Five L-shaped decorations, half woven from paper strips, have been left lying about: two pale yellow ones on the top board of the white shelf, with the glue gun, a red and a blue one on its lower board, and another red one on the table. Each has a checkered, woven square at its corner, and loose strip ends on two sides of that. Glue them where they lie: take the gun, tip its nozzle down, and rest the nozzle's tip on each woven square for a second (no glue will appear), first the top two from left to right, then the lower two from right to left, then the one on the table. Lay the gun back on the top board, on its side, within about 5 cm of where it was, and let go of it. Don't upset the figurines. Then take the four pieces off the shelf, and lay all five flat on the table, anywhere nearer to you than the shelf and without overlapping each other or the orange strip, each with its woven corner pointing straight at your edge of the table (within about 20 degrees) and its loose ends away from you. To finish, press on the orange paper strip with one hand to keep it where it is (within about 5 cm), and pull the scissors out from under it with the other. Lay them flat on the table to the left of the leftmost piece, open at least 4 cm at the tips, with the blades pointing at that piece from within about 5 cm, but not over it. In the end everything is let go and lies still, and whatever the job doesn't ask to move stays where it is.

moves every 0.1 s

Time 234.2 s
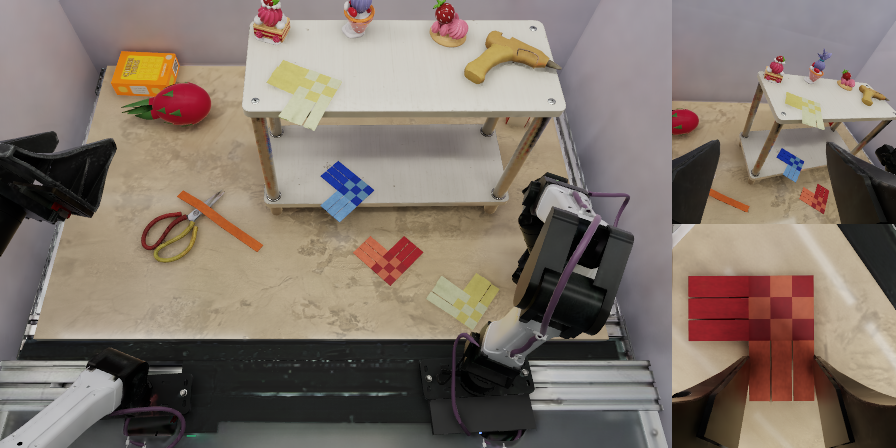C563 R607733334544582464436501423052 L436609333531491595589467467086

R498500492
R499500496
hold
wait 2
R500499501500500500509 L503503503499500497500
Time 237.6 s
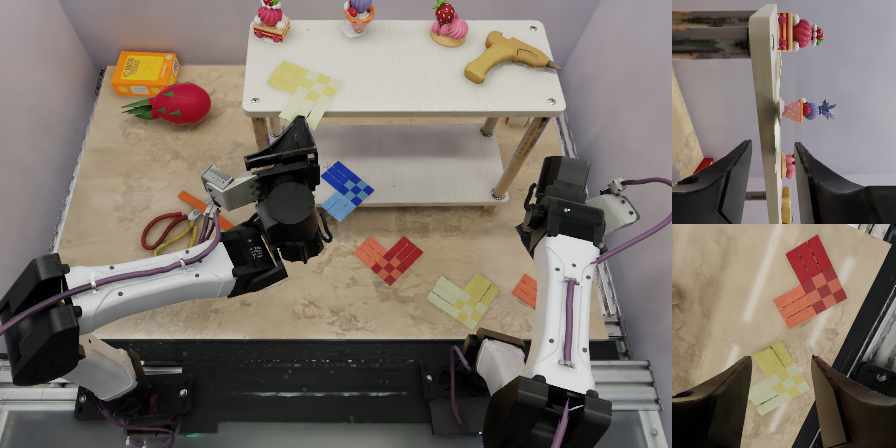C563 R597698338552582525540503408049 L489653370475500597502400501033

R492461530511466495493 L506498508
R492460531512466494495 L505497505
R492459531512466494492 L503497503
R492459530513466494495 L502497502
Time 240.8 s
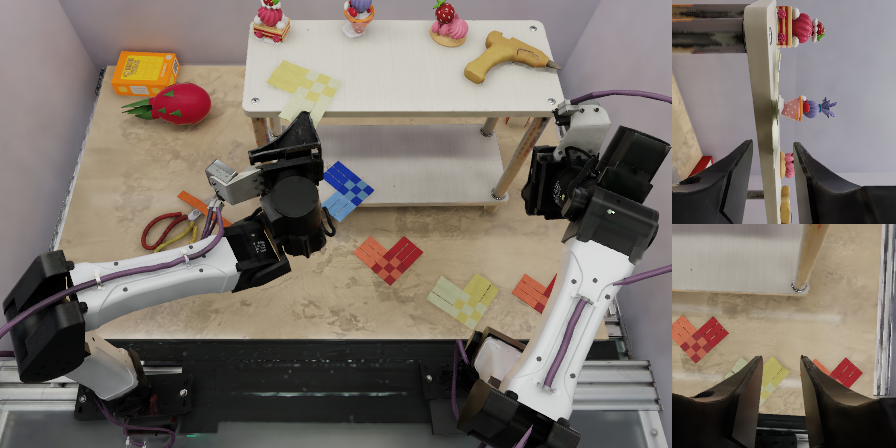C563 R583668354496565576600500505032 L491652372476500597502400501032

hold
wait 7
L500499501
hold
L501498503500500500495
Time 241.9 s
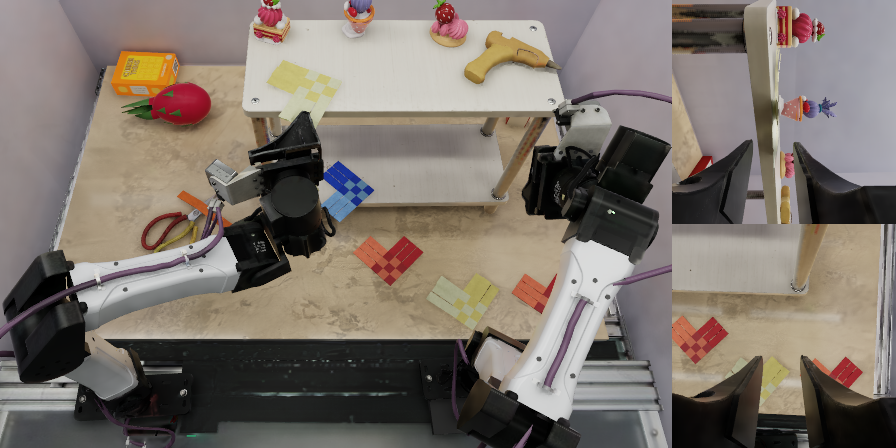C563 R584668354496565576600500505032 L491652372476500597502400501032

L501497504500499500495
L501497504500499500483
L502499503500500500486
L502502502500500501482
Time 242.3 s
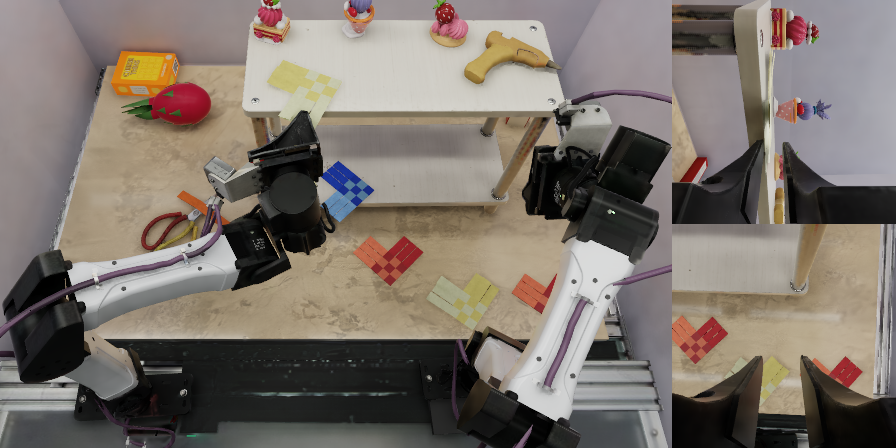C563 R584668354497565576600500504032 L490650372475500597500400500013

L502504502500500501491
L502500501500500501488
L502495499
L501484490500504502500
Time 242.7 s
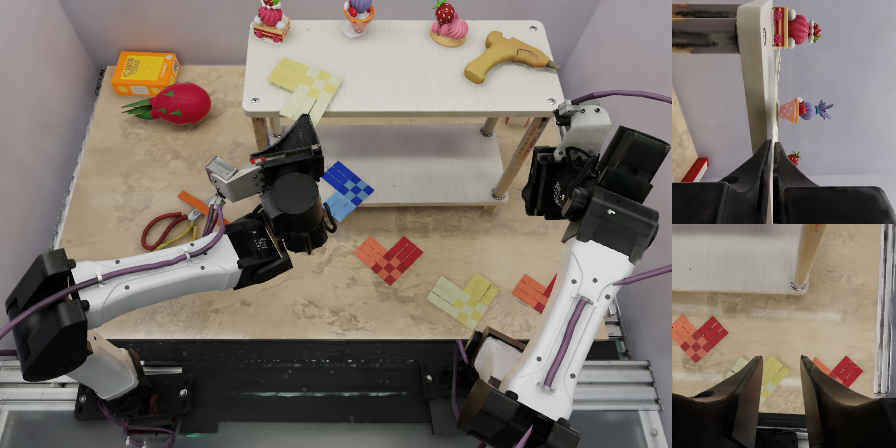C563 R584669354497565576600500504032 L491651373475500597501400500002

L500473482500507502500
L500471471501514504500
L500468461502521504499
L502476455503526506499
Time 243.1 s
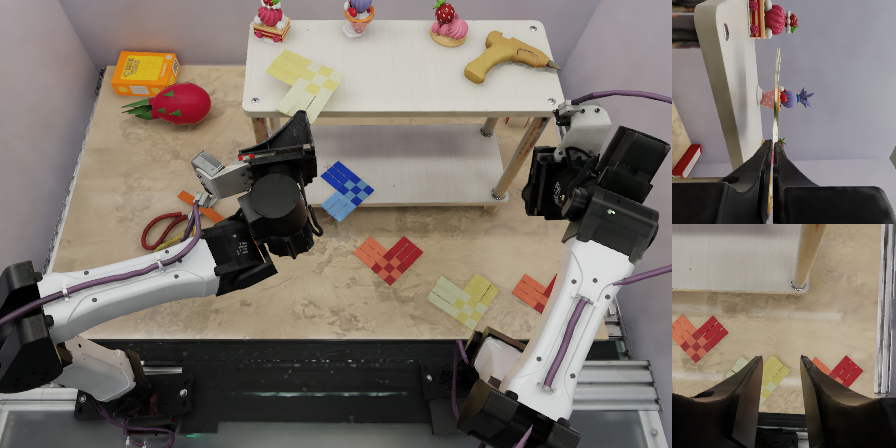C563 R584669354497565576600500504032 L489641366485498599500400497001

L505493454503529509499
L511510456503530513499
L516518456503531514499
L517522455504532514499
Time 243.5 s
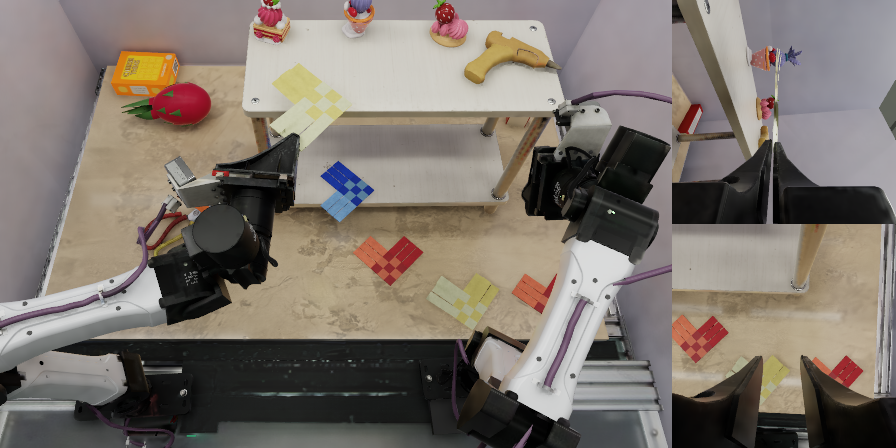C563 R584669354497565576600500504032 L489640354510494599505400494001

L515523453504532513499
L514528453503532513499
L514532453503532514499
L515541457501531516499
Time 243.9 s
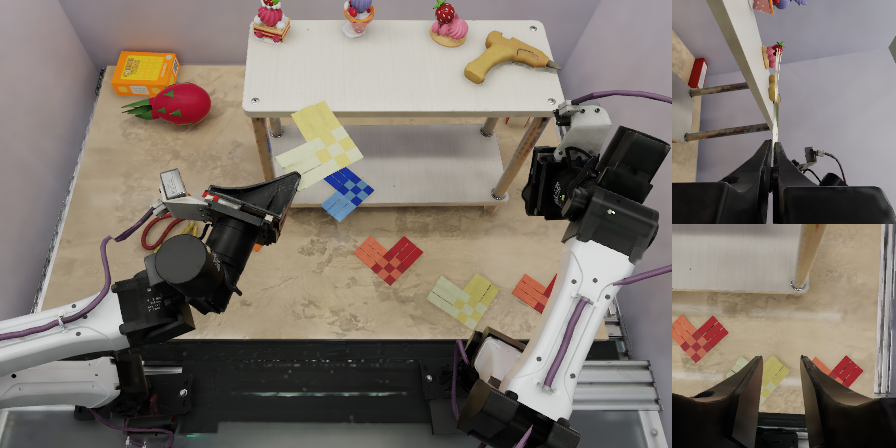C563 R584669354497565576600500504032 L490646343536493593511401488001

L515548460500531517499
L514541470500524514499
L513545476499522514499
L511548481498521514499
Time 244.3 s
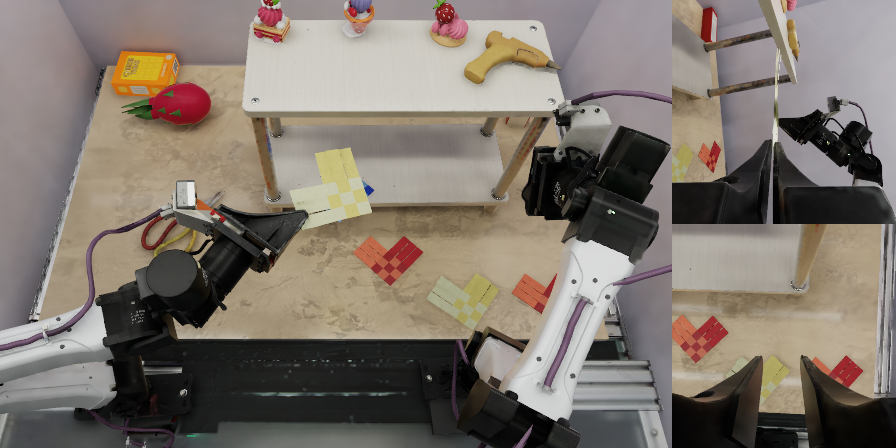C563 R584669354497565576600500504032 L493656335557499582519403486001

L508545485498518513499
L507548487497519513499
L508548488497520512499
L507548490497520511499
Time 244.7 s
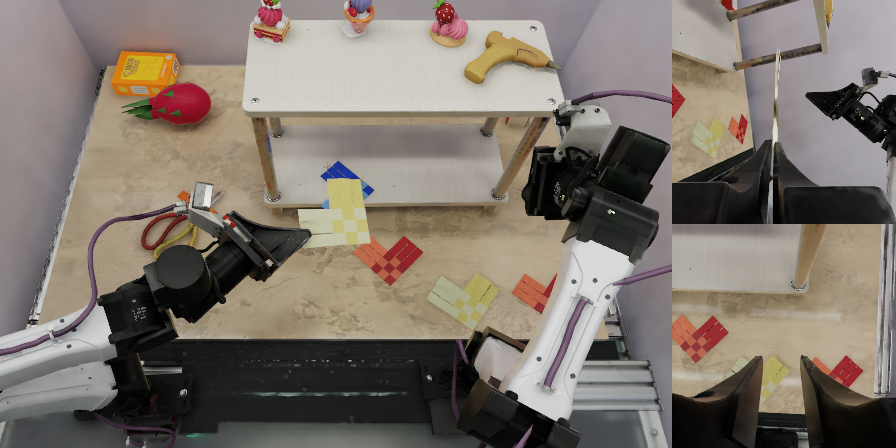C563 R584669354497565576600500504032 L493669334567510574529405487001

L507552491497521510499
L509552490498523509499
L509548491499523507499
L508543491500524505499
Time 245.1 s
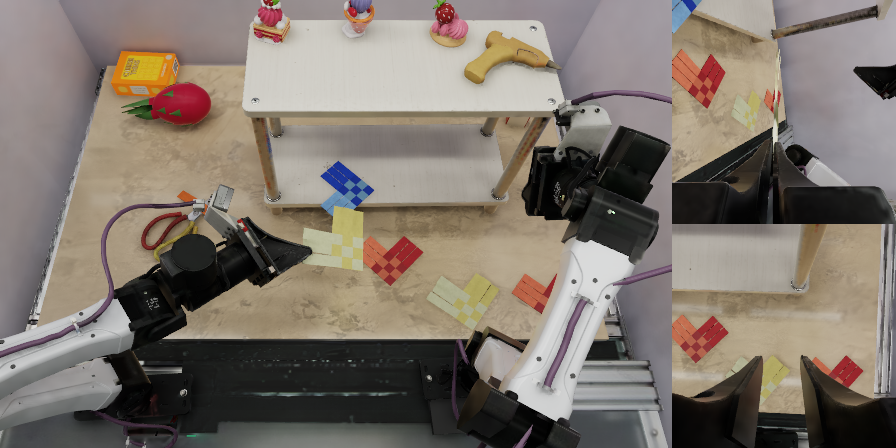C563 R584669354497565576600500504032 L494687335575524561539409489001

L508537491501525502499
L507532491502524501499
L506533490503525501499
L505533490503525500499
